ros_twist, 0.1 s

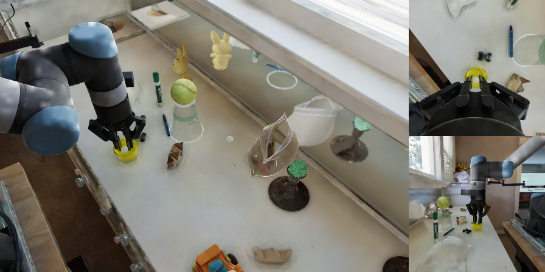R 374 62 51, 1 0 -100, 87 -50 0, 17. Camera 235 -464 629, 40 55 -74, 81 -59 0

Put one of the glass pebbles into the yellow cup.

twist: {linear: {x: -0.001, y: 0.003, z: 0.004}, angular: {x: -0.01, y: 0.03, z: 0.01}}
gripper: {position: 0.003}
